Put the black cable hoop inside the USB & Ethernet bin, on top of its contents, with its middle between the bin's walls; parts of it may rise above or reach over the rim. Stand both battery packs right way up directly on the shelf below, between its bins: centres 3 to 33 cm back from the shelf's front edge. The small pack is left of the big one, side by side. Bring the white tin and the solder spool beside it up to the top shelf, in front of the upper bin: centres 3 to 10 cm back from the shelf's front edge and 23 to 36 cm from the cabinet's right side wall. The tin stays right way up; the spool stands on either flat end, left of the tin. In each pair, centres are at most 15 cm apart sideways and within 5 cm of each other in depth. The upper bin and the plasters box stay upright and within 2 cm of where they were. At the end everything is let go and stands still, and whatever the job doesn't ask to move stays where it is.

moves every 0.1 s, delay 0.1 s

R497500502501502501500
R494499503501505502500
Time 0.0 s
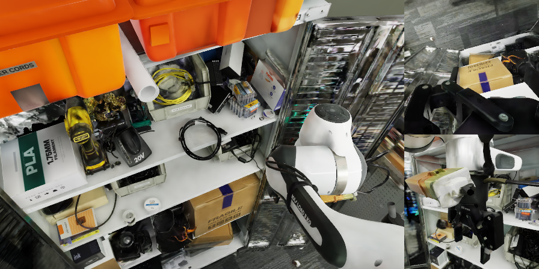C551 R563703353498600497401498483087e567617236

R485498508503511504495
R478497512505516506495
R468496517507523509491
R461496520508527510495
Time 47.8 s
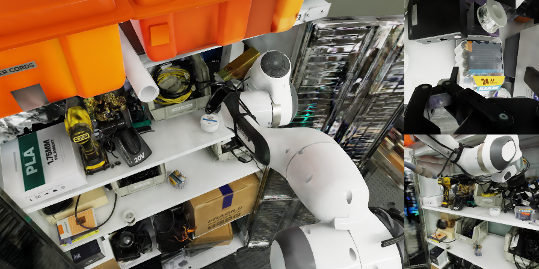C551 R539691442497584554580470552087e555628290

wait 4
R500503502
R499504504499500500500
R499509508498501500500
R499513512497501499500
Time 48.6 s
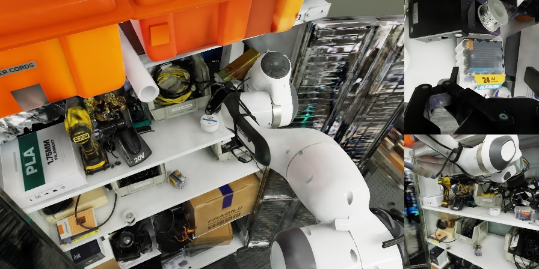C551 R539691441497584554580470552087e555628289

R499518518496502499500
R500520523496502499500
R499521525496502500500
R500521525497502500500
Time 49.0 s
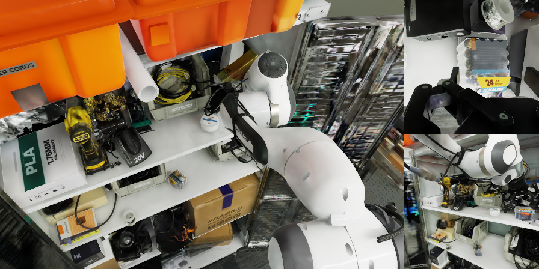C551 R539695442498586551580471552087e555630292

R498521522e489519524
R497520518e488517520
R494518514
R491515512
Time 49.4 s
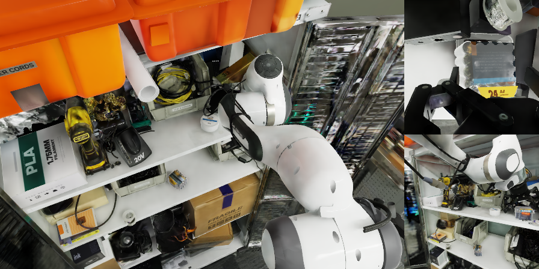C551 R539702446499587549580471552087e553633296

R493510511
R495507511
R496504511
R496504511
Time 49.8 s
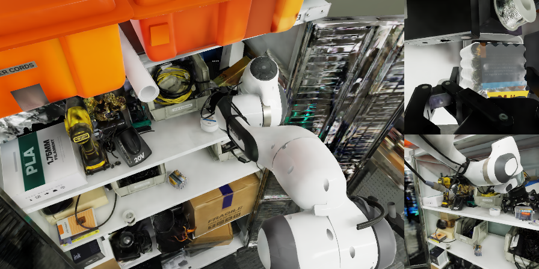C551 R538704445500588548580471553087e552634297

R496503511
R496503511
R496503511
R497503510
R498502508
R499501506
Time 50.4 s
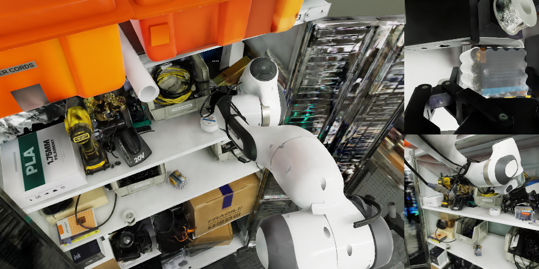C551 R537705447499587549581472552087e552635299

R500499503
R501498501
R501498499
R501499498
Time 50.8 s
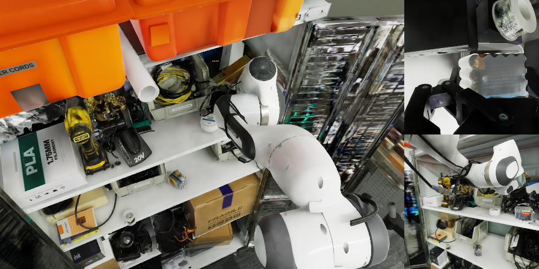C551 R537705449499587550581472551087e551636300

R501500498
R501500498
R501500498
R500500498
R500500498
R500500498
R500500498
R500500498
R500500498
R500500498
R500500498
R500500498
R500500498
R500500498499500500460
R500500498499500501460
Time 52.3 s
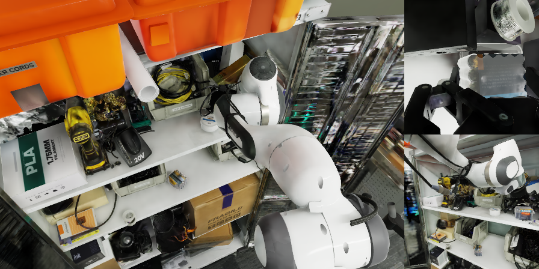C551 R537705449499587550581472552086e551636300

R500500498499500500460
R501500498499500500460
R501500498499500500460
R501500498499500500460
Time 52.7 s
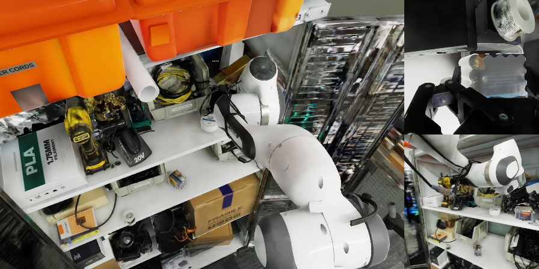C551 R537705449499587550581472552083e551636300

R501500498
hold
hold
hold
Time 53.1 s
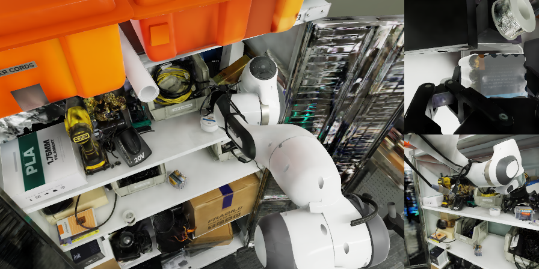C551 R537705448499587549581472552083e551636300

R500498500
R500496500
R500490500
R499484501
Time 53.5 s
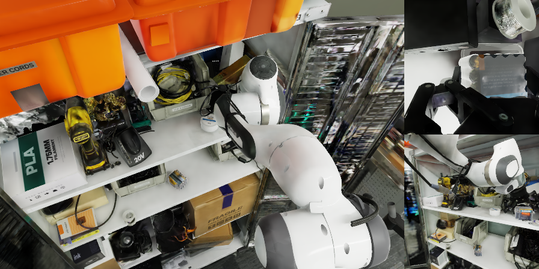C551 R537705448499587549581472552083e551636299

R500477497
R501470493
R503466482503499501490
R505465469503499501490
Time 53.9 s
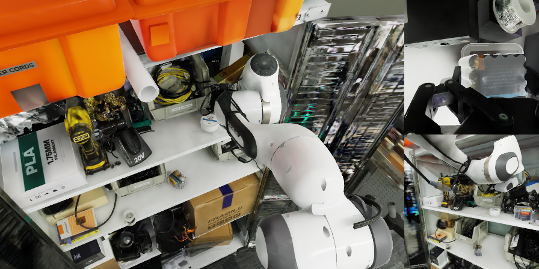C551 R537703446499589546581474553083e552634297

R507471449503496500490e506465446
R508477434502494500490e510461433
R506483420502489499490
R503487413503485499490
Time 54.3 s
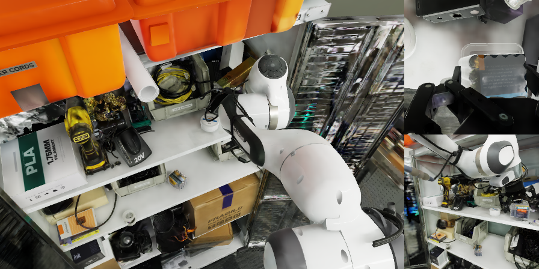C551 R540699433498590544579474556083e553627287

R499496413503482499490
R496504416503481499490
R491519430504483499490
R487530444505486498490
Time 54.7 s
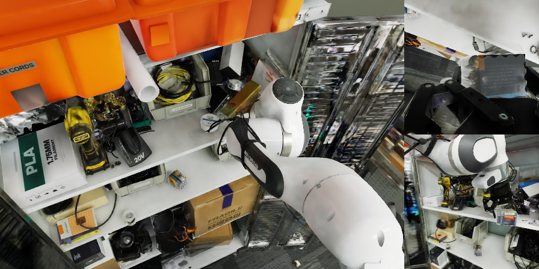C551 R540702407492592539567476570083e558619268

R483547464505491498490
R480559478505495498490
R479566489505498498490
R478570497506499498490
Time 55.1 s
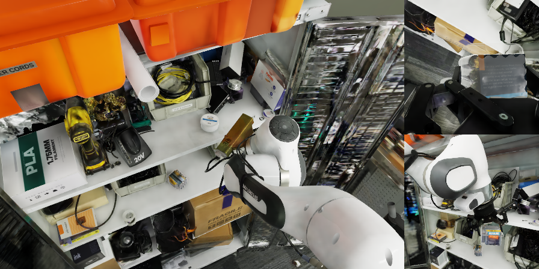C551 R536720392490593535560477577083e559618262

R476571505506500498490
R474571511506501499490
R471570520508501501490
R469570528509501503490
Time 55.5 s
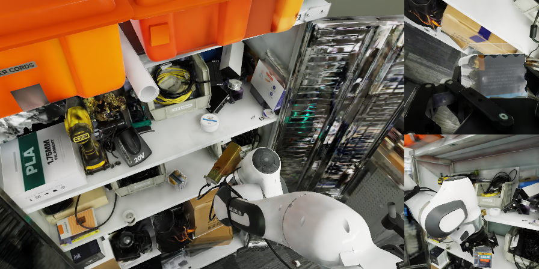C551 R531745387491594534558477578083e555621272

R465564541510501505490
R462559551510501506490
R459545566511501506490
R456533576511501506490
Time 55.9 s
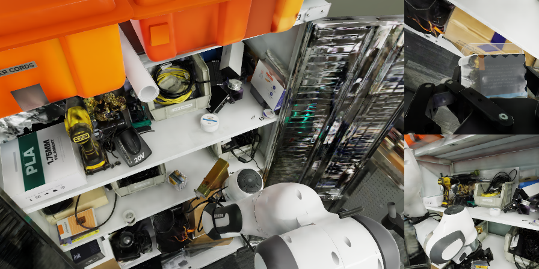C551 R522767390489592537559476577083e548630290

R454520582510502506490
R451511585510502505490
R455507579509503505490
R458508572507503504490
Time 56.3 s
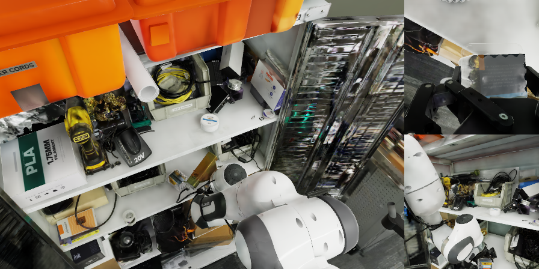C551 R511776407486590541560475576083e543643305

R469511558506502503490
R478512547505502502490
R487512535505502501490e485529515
R491510526504502501490e487522511
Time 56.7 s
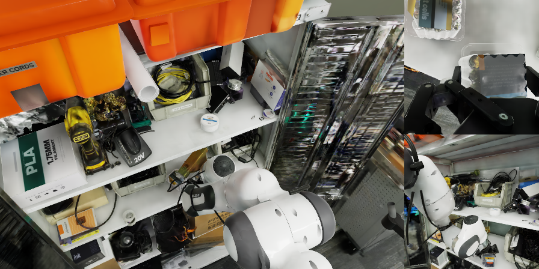C551 R503781419484589543561475575083e538653311

R493505520504501500490
R493500517505500500490
R494497515505500500490
R495497513504500500490
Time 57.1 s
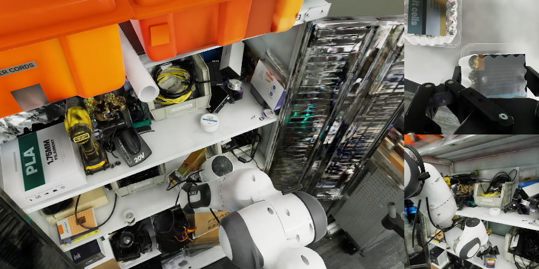C551 R502784421484589543563476574083e537656313

R495497513504500500490
R495497513504500499490
R495497513504500499490
R496497512504500500490
R497497509504500500490
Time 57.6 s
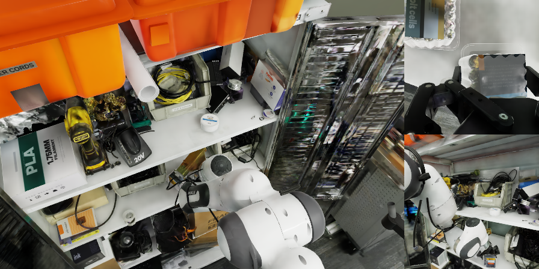C551 R502785422484588544562474574083e536657314

R499497506
R501497504
R501497502
R501497500
